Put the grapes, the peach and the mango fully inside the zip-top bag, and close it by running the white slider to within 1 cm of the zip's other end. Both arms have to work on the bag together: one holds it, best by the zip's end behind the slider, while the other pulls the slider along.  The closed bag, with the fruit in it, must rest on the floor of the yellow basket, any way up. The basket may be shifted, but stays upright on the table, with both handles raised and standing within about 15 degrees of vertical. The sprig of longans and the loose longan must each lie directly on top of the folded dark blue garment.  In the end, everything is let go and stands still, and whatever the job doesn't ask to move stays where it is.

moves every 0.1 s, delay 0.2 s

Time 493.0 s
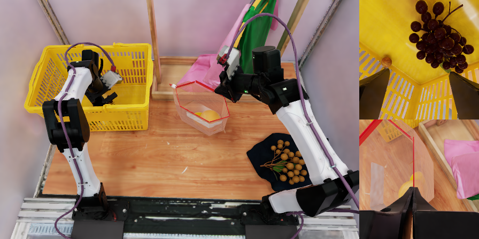C559 R527662376427549547551494586001 L405721404489596525564526428089

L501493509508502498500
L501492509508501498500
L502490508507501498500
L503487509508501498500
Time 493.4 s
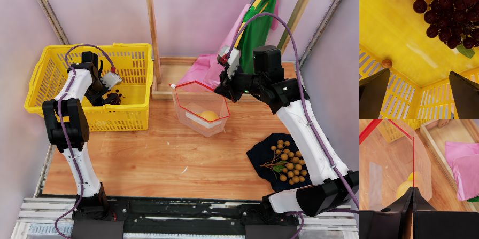C559 R527661375426548546550494586001 L405723404489596526564527428089

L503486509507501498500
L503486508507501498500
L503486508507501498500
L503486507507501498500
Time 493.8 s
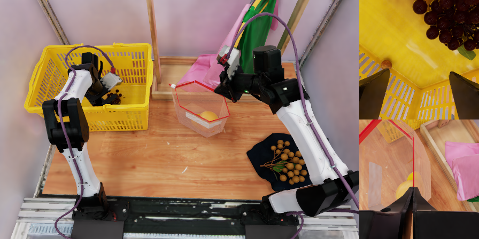C559 R527661375426548546550494586001 L404723405489596527564528429089

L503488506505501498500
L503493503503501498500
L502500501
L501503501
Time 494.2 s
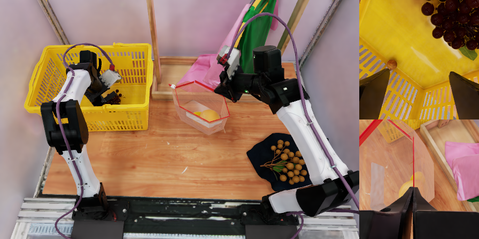C559 R527661375426548546550494586001 L405720406490594532564531430089

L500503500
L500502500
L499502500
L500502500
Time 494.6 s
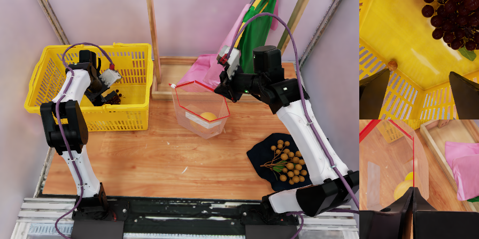C559 R527661375426548546550494586001 L405719407491594533564531430089

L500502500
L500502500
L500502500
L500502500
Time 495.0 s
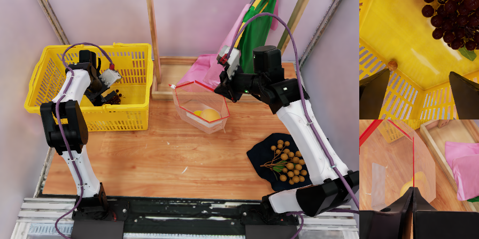C559 R527661375426548546550494586001 L405719407491594533564531430089

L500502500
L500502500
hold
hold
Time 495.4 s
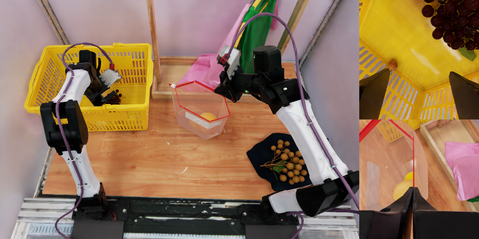C559 R527661375426548546550494586001 L405719407491594533564531430089

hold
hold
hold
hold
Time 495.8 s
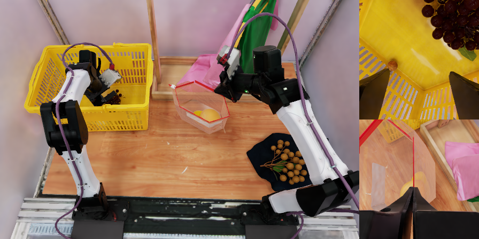C559 R527661375426548546550494586001 L405719407491594533564531430089

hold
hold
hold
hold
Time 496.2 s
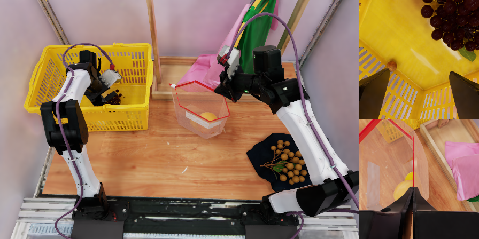C559 R527661376426548547550494586001 L405720406491594533564531430089

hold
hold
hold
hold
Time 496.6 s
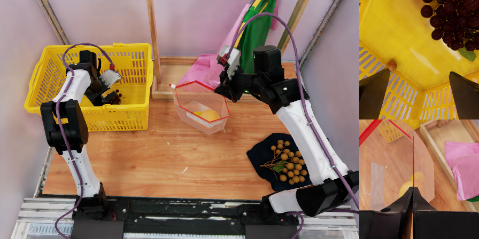C559 R527661376426548547550494586001 L405720406491594533564530430089

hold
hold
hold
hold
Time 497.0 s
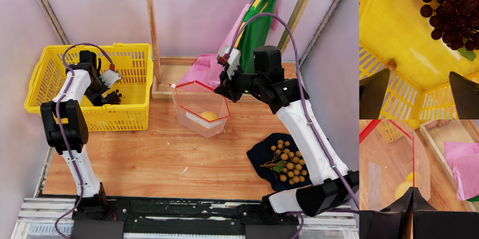C559 R527661376426548547550494586001 L405720406491594532564530430089

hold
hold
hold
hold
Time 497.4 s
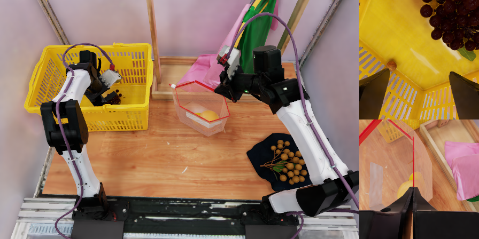C559 R527661376426548547550494586001 L405720406491594532564530430089

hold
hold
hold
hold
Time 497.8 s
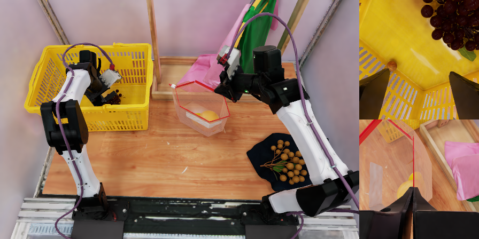C559 R527661376426548547550494586001 L405720407491594533564531430089

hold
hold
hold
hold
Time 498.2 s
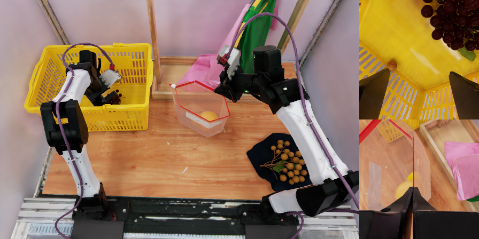C559 R527661376426548547550494586001 L405720407491594533564531430089

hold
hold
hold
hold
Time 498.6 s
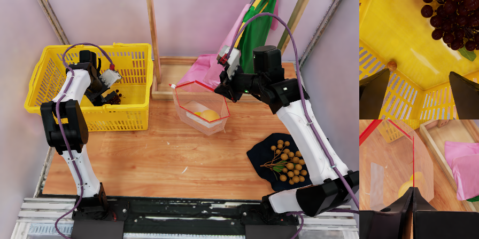C559 R527661376426548547550494586001 L405720407491594533564531430089

hold
hold
hold
hold
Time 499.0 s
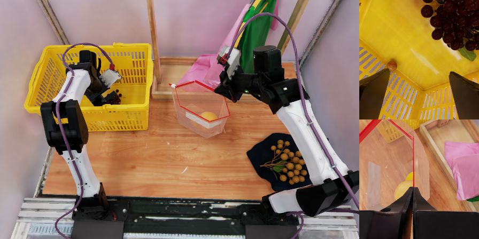C559 R527661376426548547550494586001 L405720407491594533564531430089

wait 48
L506499502502496494500
L513498504503491489500
L519497506504487484500
L523496508505485480500
L525500509504484478500
L527504510504483477500
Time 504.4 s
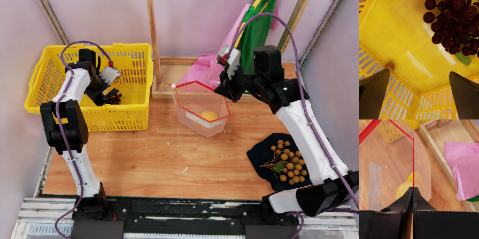C559 R527661376426548547550494586001 L408718408496593536572528437089

L526506514504483478500
L523507516504485480500
L521505518504487482500
L515503515504491487500
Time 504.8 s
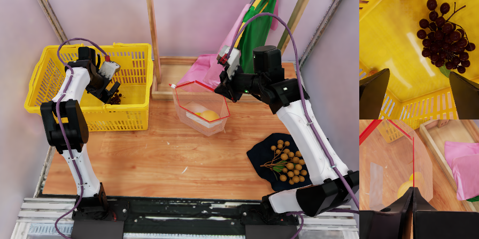C559 R527661376426548547550494586001 L414719410505592539584517448089

L513502514504492488500
L512501513504494490500
L512502513503494490500
L512503513503494490500
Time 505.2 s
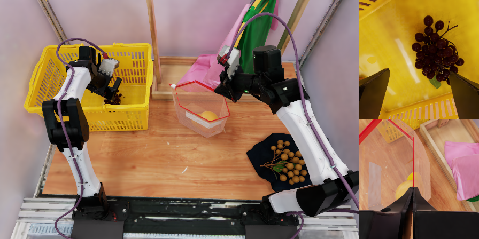C559 R527661376426548547550494586001 L417720413512590542590508457089

L512502513503494490500
L512502513504494491500
L510501511504496492500
L508501510503498494500
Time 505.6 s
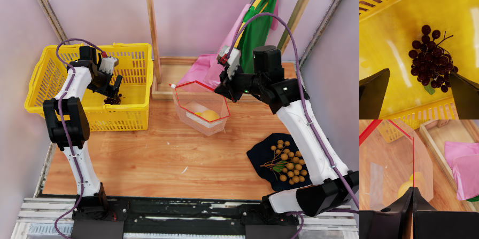C559 R527661376426548547550494586001 L419721415514589543592504462089

L506501507502499495500
L505502505501500496500
L505501505502500497500
L505500505502500497500
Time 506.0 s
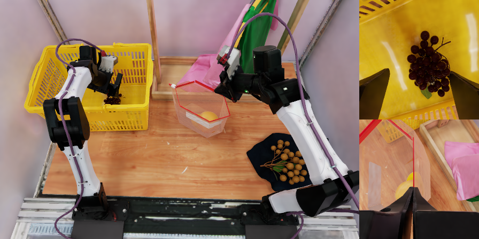C559 R527661376426548547550494586001 L420721416516588545594501465089

L504500505
L502501503
L501501501
hold
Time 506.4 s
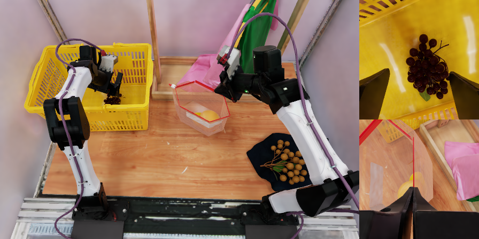C559 R527661376426548547550494586001 L421721417518587546594499465089

hold
hold
hold
hold
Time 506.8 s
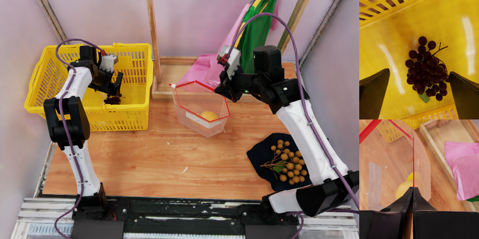C559 R527661376426548547550494586001 L421721418518587546594499465089

hold
hold
hold
hold
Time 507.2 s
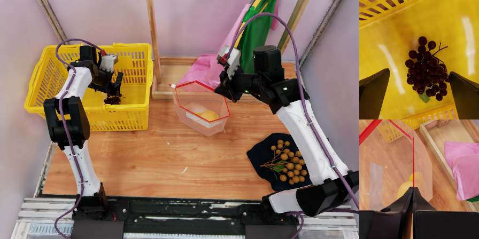C559 R527661376426548547550494586001 L421721418518587546594499465089

hold
hold
hold
hold
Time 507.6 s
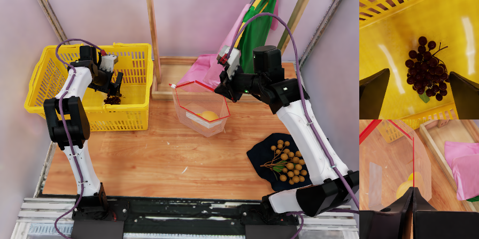C559 R527661376426548547550494586001 L421721418518587546594499465089

hold
hold
hold
hold
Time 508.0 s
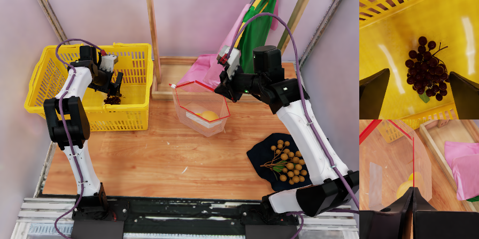C559 R527661376426548547550494586001 L421721418518587546594499465089

hold
hold
hold
hold
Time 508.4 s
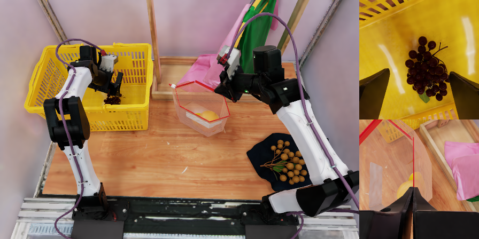C559 R527661376426548547550494586001 L421721418518587546594499465089

hold
hold
hold
hold
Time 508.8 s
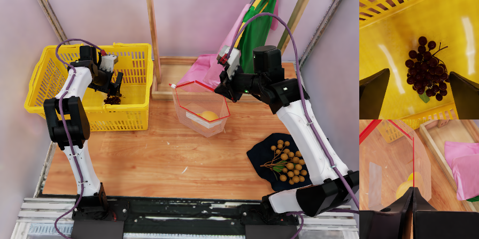C559 R527661376426548547550494586001 L421721418518587546594499465089

hold
hold
hold
hold
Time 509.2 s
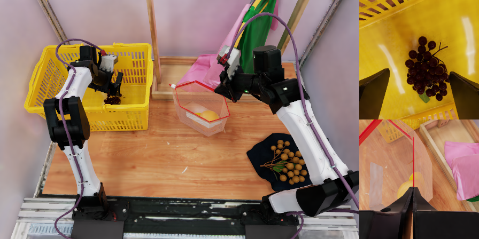C559 R527661376426548547550494586001 L421721418518587546594499465089

hold
hold
hold
hold
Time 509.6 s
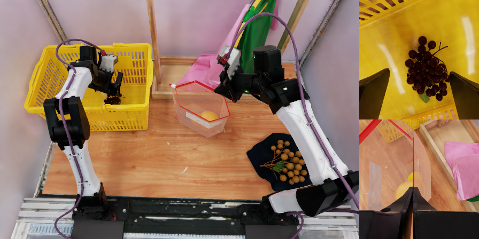C559 R527661376426548547550494586001 L421721418518587546594499465089

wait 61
L503508502499501508500
L506517503498502515500
L506524504497502520500
L509530505497504521500
L503528506498503516500
